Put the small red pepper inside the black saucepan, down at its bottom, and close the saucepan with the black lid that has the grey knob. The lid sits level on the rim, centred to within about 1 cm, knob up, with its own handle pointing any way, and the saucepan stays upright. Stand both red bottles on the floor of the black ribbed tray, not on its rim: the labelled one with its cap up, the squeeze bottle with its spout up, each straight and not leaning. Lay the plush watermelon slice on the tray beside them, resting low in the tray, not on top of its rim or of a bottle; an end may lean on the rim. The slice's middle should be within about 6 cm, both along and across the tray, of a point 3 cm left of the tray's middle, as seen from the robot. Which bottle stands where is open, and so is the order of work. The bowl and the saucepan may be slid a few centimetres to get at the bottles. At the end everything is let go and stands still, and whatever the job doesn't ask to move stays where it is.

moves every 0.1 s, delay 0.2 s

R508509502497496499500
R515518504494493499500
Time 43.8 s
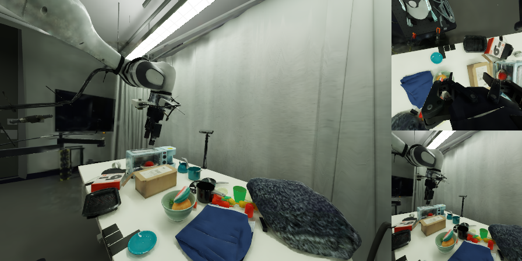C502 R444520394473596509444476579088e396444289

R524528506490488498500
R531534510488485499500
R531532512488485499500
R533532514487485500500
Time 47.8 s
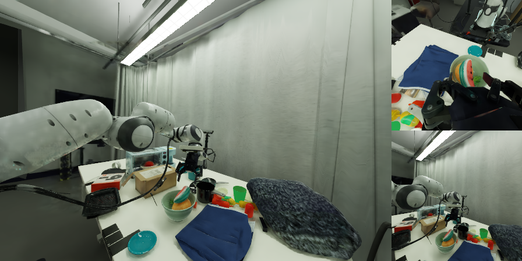C502 R489573406483573434403500526088e440505355

hold
R497507498
R495516497500499500500
R494528493
R493538491
R493536490
R493530488
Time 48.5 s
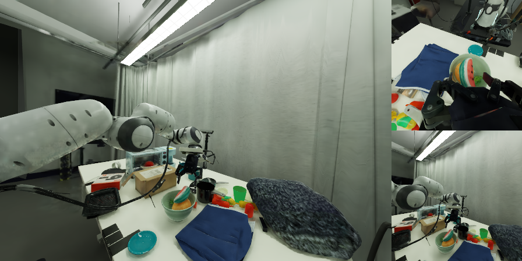C502 R489579405483572433403499524088e440505355

R495517490501501499460
R496506493501502498460
R496499495502502498460
R497497497502502498460
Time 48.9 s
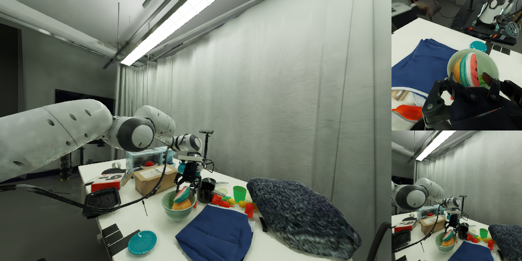C502 R488588403483571432403499523070e440504355

R497498497502502498460
R497499497502502498460
R495500495501502499460
R493503493499502500460
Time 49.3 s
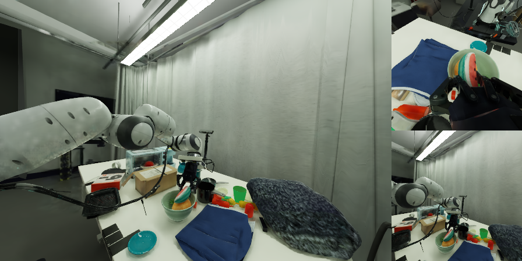C502 R489586404484573434403500523046e440502354

R491506492498501502460
R491509494498500502490
R494509496
R497506498
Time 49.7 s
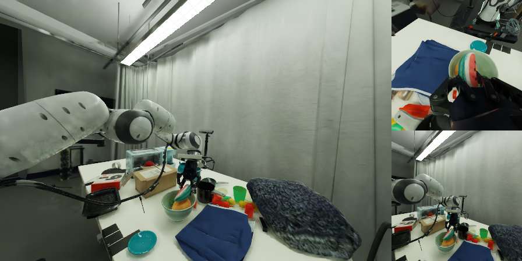C502 R488586402484573434403501524046e440499353

hold
R501487502
R501475502
R501465502
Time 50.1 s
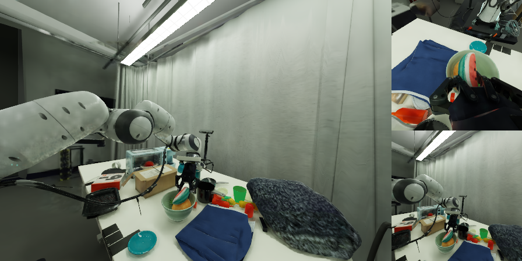C502 R487587402484573433403501524046e439497353

R500459500
R499468499
R499480499
R498491499
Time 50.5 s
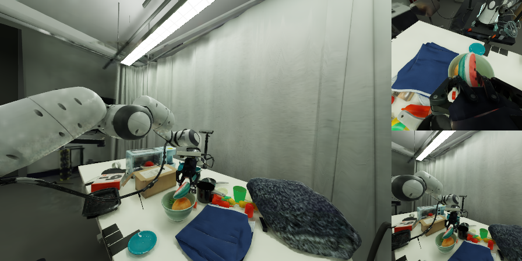C502 R488578402485574435403502525046e439495352

R498497498498500503490
R498498498498500503490
R498498499498500503490
hold
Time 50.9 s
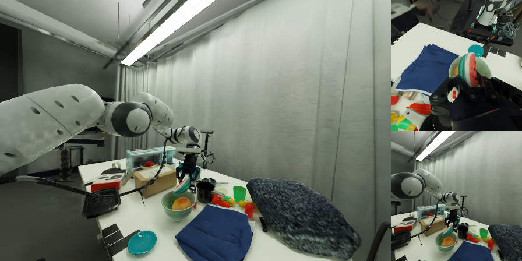C502 R487576402484573434403502525045e439494352

R501500503
R501501504
R501502504
R501501503
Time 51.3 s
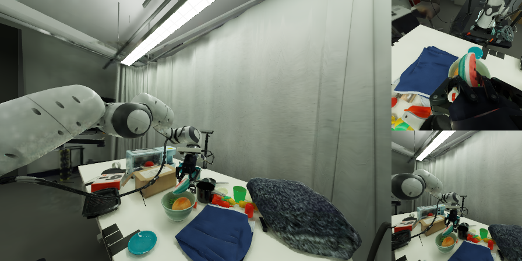C502 R487575402483573433403500525045e439495352

hold
hold
hold
hold
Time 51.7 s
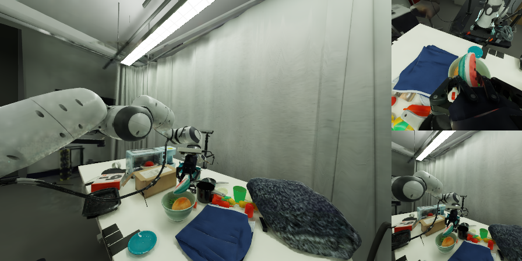C502 R487576402483573434403499525045e439496353

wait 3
R485501500502504498490
R470503502504508496490
R457504503506512494490
R449502502506514492490
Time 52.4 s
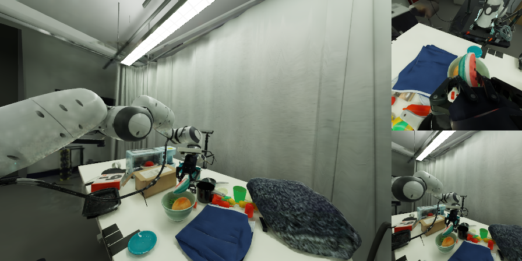C502 R485577403481574435404499527045e438494352

R445500499506515491490
R456498494505512493490
R455500492505513493490
R454502492506515493490
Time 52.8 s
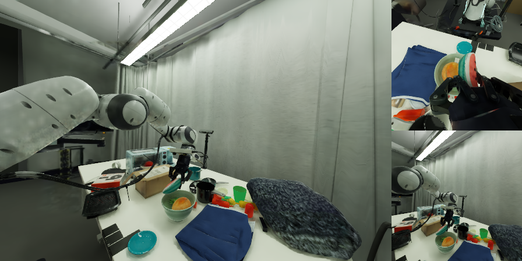C502 R471578407476578443408502540045e434484349

R449504493506516493490
R458503492505513494490
R456502492505514494490
R453503493505515494490
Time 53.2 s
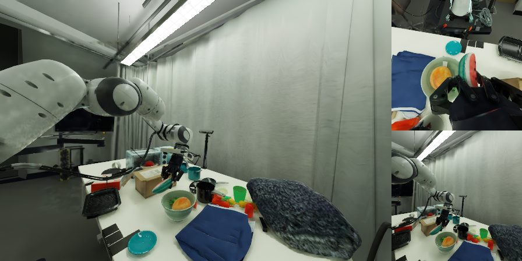C502 R459579408472582450415503552045e430476344

R449504494506518494490
R460502493505514494490
R459502492505515494490
R456503493505517495490
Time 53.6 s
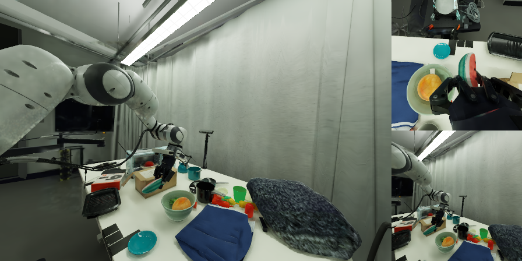C502 R447580410468585458423502563045e426469340

R455504494505518495490
R452504494505520495490
R450505494505522496490
R457504493505519496490
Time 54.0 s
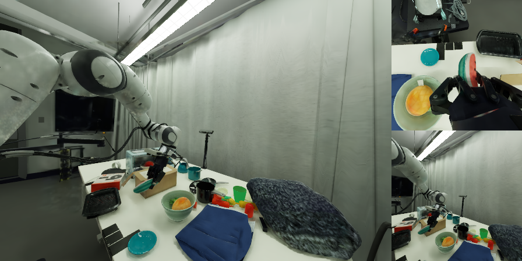C502 R436581412464587466433500574045e422464336

R456504492505521497490
R455504493505523497490
R464503491504519497490
R462504491503521498490
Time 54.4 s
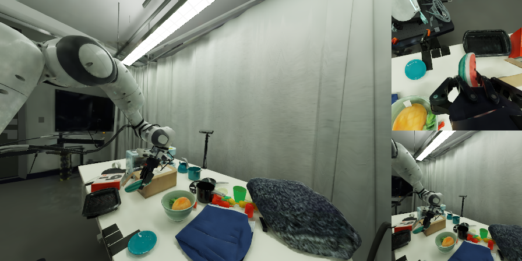C502 R421583414457588480450496587045e418459332

R459505493503524499490
R456506494503527501490
R455507493503528501490
R457507492502529502490
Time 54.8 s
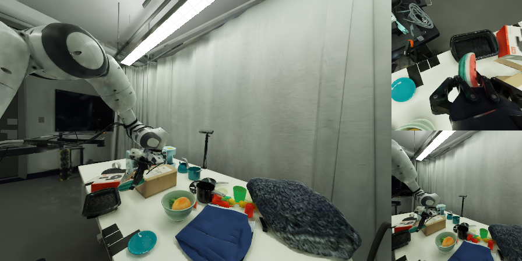C502 R411584416452587491468492594045e414456328

R459507492502529503490
R462507491501528505490
R465507491500528505490
R467508491499528506490
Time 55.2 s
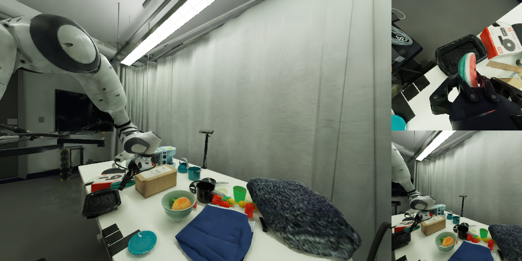C502 R395586419444582510499487599045e410454326

R467508491499527507490
R467509491498526508490
R468510491499525509490
R469515491499523510490
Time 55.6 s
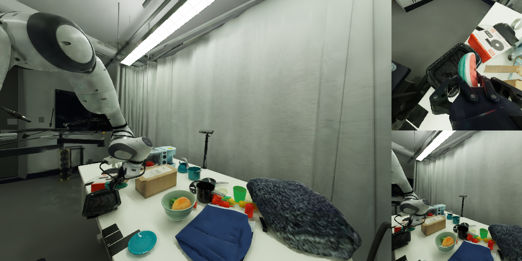C502 R383587421438574526528489595045e408453325

R469521492498522511490
R481521490497515506490
R488528490497510503490
R494531490497507501490
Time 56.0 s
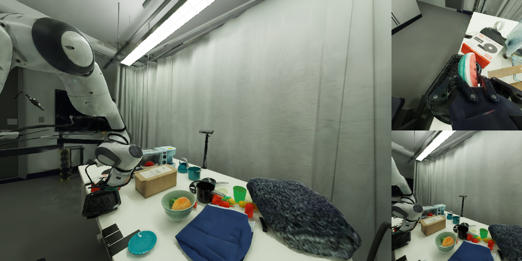C502 R374589423435566539547493588045e407454327

R495532491497505500490
R495532492497504499490
R497525494498502498490
R499523494498501497490
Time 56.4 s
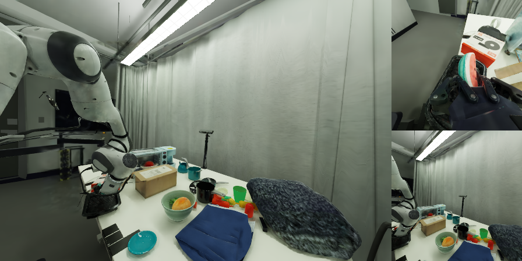C502 R371595422435563542552497585045e408457331

R500520494498501496490
R501519494498501496490
R501519493497500496490
R500520492497500496490
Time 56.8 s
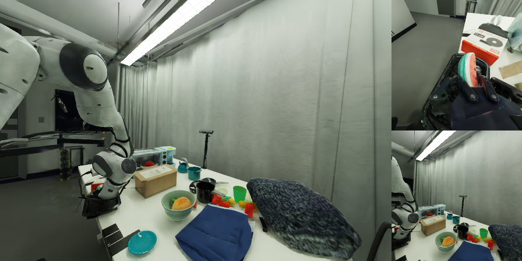C502 R371599423435562543553497585045e410460335

R501520492497500496490
R501519492498500496490
R502516491498500496490
R502513491498500496490
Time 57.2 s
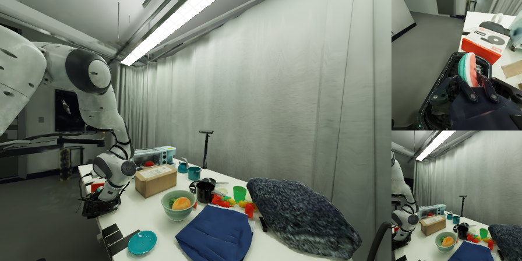C502 R370602423435562543553497585045e411461337

R503511491497500496490
R503509491497500495490
R503509490497500495490
R501507491498500496490
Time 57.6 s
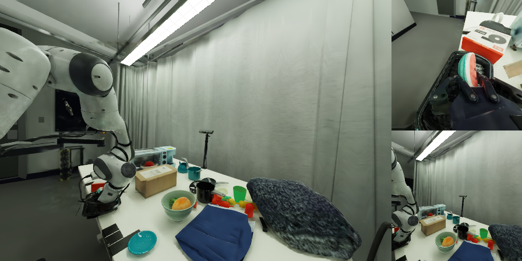C502 R370603423436563543553497585044e411462338

R500504492
R500502493
R500501494
R500499496
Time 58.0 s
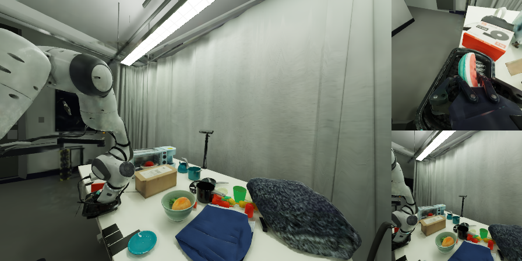C502 R370605422437566542553496585044e411462339

R501498498
R501497499
R501497500
R501497500
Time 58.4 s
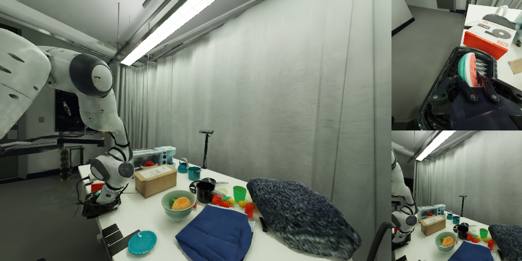C502 R371605421438566542553496585044e410462338

R501497500
R501497500
R501497500
R501498499
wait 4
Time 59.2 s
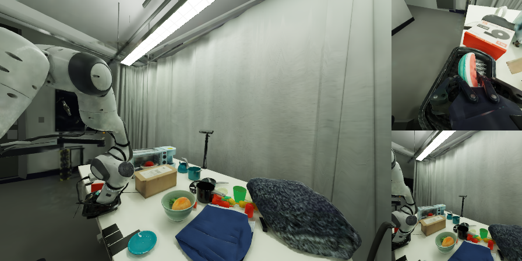C502 R371605421438566542553496585044e410462338

hold
R499500501500500501525
R499500501500500501525
R499500501500500501525
R499500501500500501517
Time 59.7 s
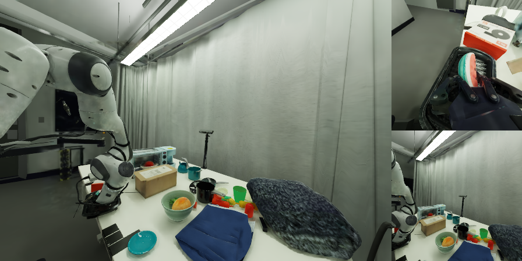C502 R371605421438566542553496585052e410462338

R499500501500500501507
hold
hold
hold
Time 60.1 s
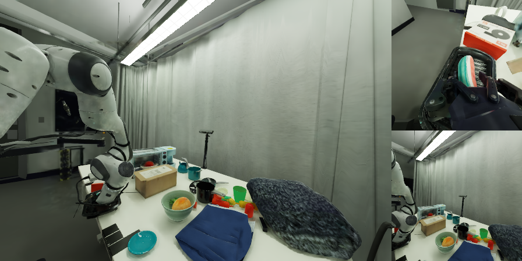C502 R371605421437566542553496585068e410462338

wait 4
R504489497
R509476495
R521460490499500499500
R531447485498500498500
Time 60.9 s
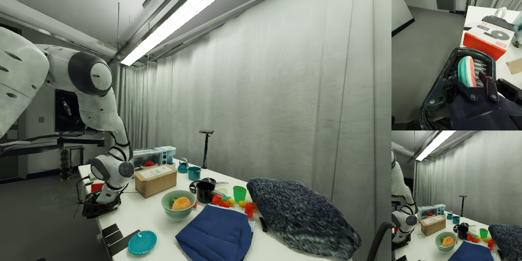C502 R371604421437565543553496584068e410460336

R540450483497500495500
R545459483497500494500
R546470483496500493500
R533482485497499495500
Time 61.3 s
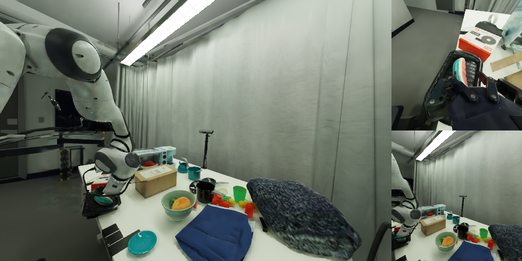C502 R383590420440568543554495584068e409454326

R533488488496499495500
R536491490496499495500
R543490491495500494500
R534490494497500495500
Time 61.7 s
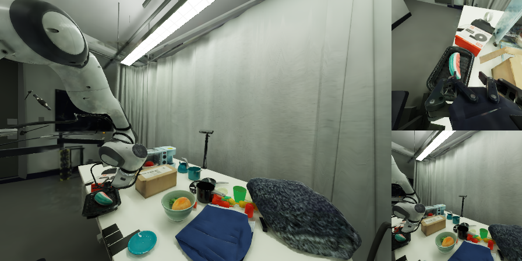C502 R395587418444572541553494584068e408451320

R536489496497500495500
R537488497497500494500
R543487497496500494500
R534488499497500495500
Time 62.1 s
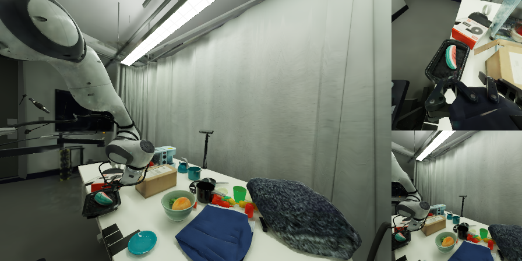C502 R406585416448576539553493584068e409450317

R536487500497500495500
R539488501497500495500
R545487501497500494500
R536489502497500495500
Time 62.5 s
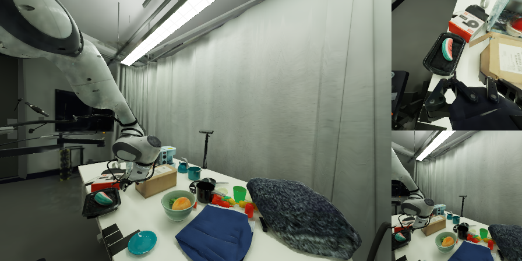C502 R416583415452579538553492584068e410450316

R537489501497500495500
R539489501497499495500
R545488501497499494500
R536489502497500495500
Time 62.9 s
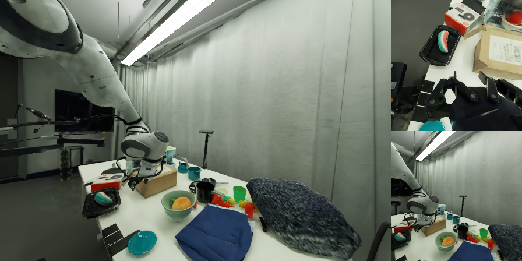C502 R429581415457583536553491584068e411449315

R538490502497500495500
R540492501497500494500
R546492501496500494500
R537494502497500495500
